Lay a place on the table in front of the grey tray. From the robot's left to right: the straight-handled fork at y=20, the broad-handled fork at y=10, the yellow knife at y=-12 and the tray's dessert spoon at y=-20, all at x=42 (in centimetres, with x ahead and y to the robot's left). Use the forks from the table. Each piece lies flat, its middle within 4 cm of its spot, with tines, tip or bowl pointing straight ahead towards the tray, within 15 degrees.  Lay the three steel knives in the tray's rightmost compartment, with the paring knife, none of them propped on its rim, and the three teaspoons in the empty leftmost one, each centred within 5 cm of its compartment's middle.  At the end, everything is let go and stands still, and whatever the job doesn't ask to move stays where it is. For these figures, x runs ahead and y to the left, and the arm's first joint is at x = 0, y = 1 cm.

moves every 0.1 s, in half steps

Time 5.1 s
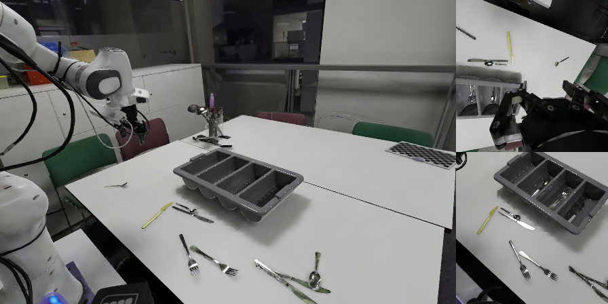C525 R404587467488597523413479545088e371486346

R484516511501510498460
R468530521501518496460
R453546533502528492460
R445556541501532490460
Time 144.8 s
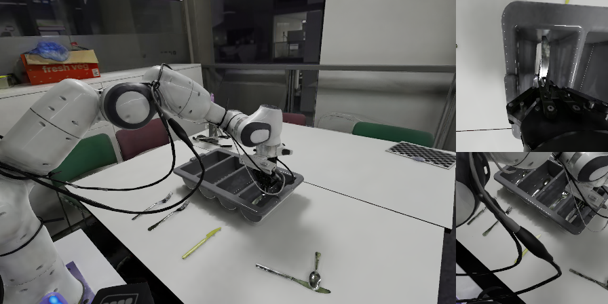C525 R532643446494600500425496566010e437533392

R532520512502508488491
R530516512504508489491
R529510514504508489491
R529506514503506490491
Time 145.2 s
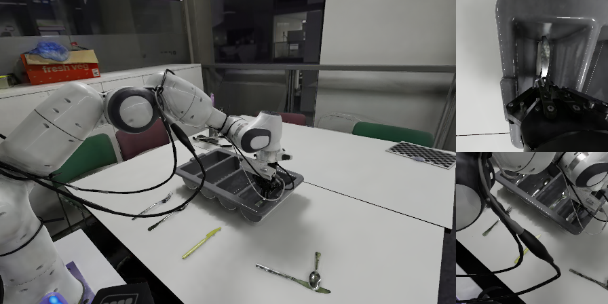C525 R532648446495600500426496567010e438536393

R527504513503506490491
R527504513503506490491
R527504513503506490491
R527504513504506489491
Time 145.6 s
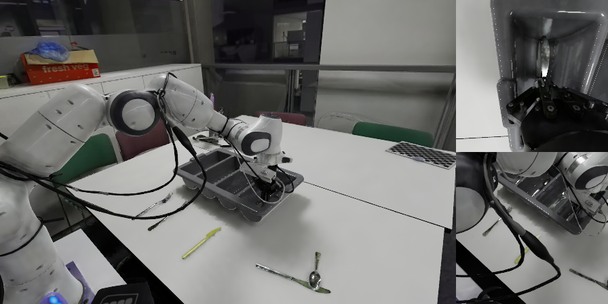C525 R532651446494600499426496567010e439538393

R527498513504506489491
R527492513503506490491
R525488512503506490491
R525484512503506490491
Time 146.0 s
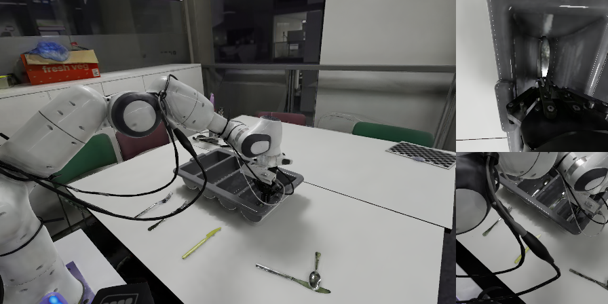C525 R533652446495600499426497567010e439539394

R525484512503506490491
R525484512503506490491
R522486509502506492491
R513492504502504494491
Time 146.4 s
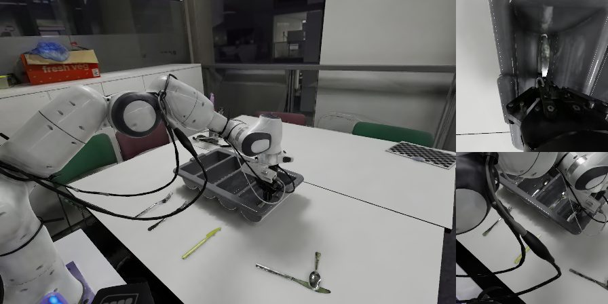C525 R535651448498600501427498568010e439539394

R508496501
hold
hold
R499502496
R499502496
R499502496
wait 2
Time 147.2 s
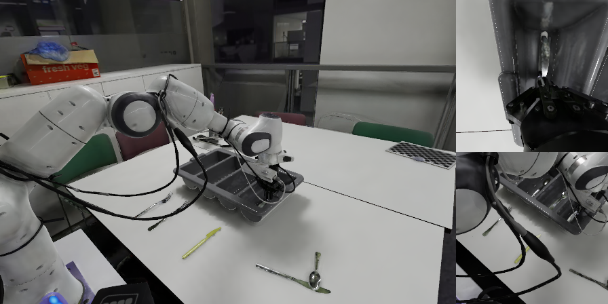C525 R536650448499600502428498569010e439539394

R499500497498500499514
R499500497498500499512
R498500499498500499512
hold
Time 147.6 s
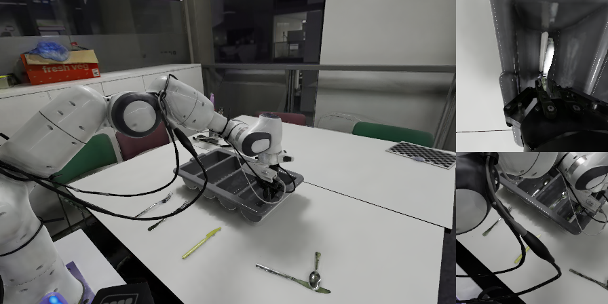C525 R536650448499600501428499569022e439538394

R498466499
R497432501
R497386497
R494352492
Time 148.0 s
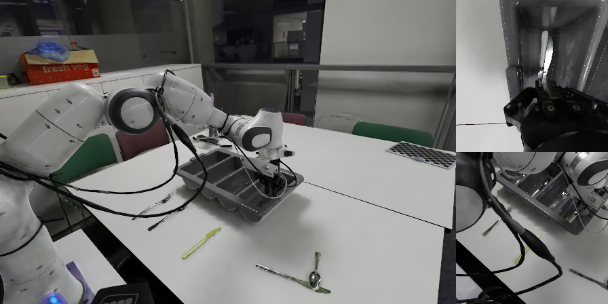C525 R538643448502600502428500569022e438536393

R495364465496496507500
R500388441495492509500
R507428420494490511500
R513458409494486511500
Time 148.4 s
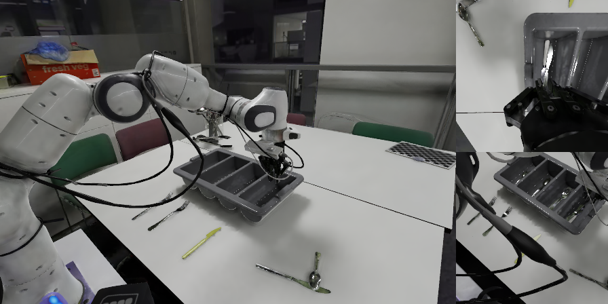C525 R541626441501600500427501568022e437528389

R516476406494484511500
R515484408494484511500
R516488411496484511500
R516490413496482511500
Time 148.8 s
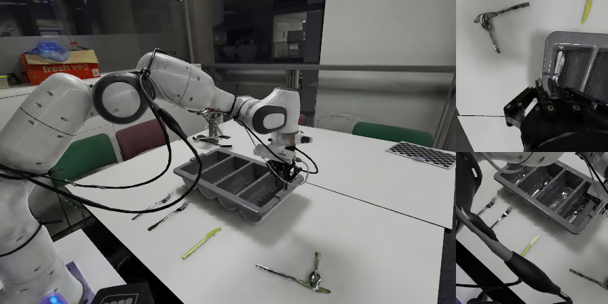C525 R545626426498600496423501564022e439527384

R519496416497482510500
R521502416495482509500
R522512421495482509500
R524522421495482509500
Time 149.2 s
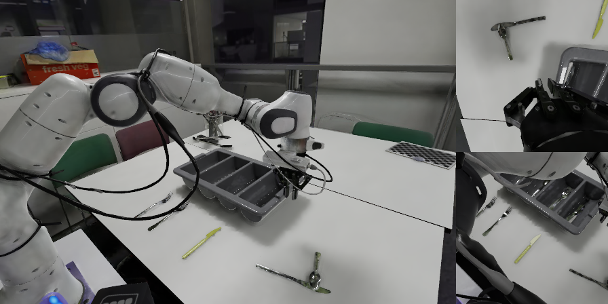C525 R549627413497600494420501560022e441528380

R525530424495482509500
R527534423495484509500
R529534425497484510500
R531534426497484510500
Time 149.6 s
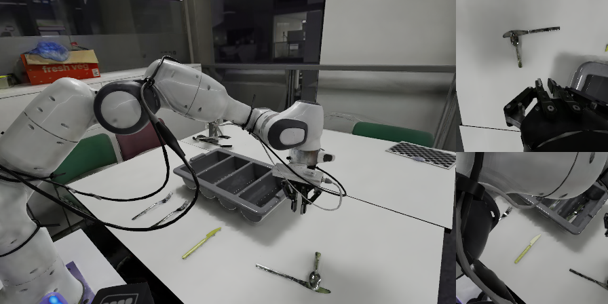C525 R553632400495599491417501555022e445531377

R532534426497482510500
R532534426496482507500
R524524451498486508500
R522520457498488506500
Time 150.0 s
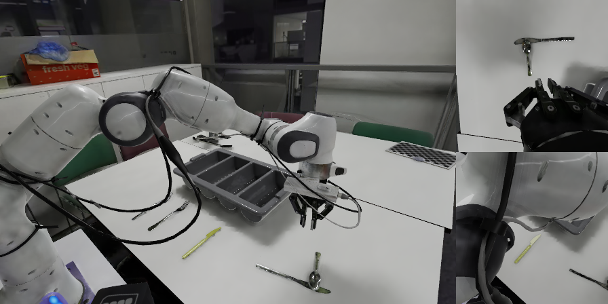C525 R557637389494599488414501551022e448536373

R521518463498488506500
R519516462498488506500
R516512471498488506500
R512510475500490506500
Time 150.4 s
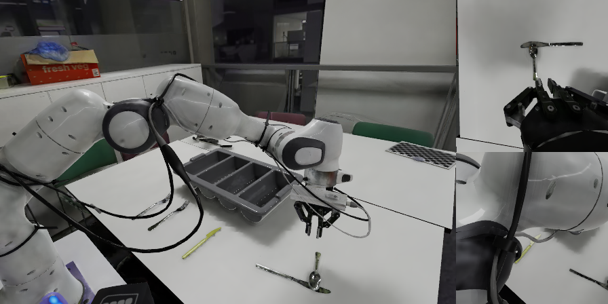C525 R560640383494599486412501548022e450539372

R511508478500490506500
R511506480500492506500
R509506480500492506500
R508506482500492506500
